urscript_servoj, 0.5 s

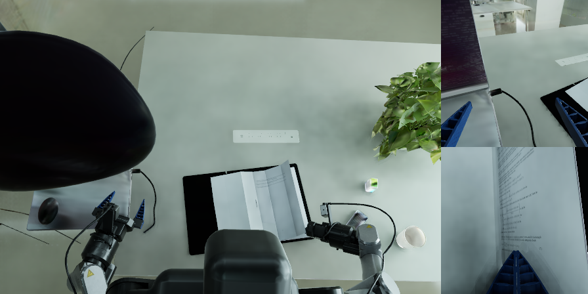R joints -14 -49 22 -47 51 -68 42, 313 -279 24, 31 79 -53, 5 -57 -82, 0. L joints 29 11 28 -132 -98 -45 -34, 342 320 255, 94 -23 -25, -24 -97 -2, 101. Camera -1 25 1364, 44 -1 -90, 2 -100 2
servoj([-0.2483, -0.8633, 0.3923, -0.8238, 0.8886, -1.1954, 0.7391]) # right
rq_move(255) # right
servoj([0.5089, 0.1853, 0.4917, -2.2994, -1.7061, -0.7896, -0.6015]) # left
rq_move(0) # left

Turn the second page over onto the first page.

servoj([-0.2216, -0.9486, 0.4339, -1.0606, 0.9379, -1.1226, 0.8950]) # right
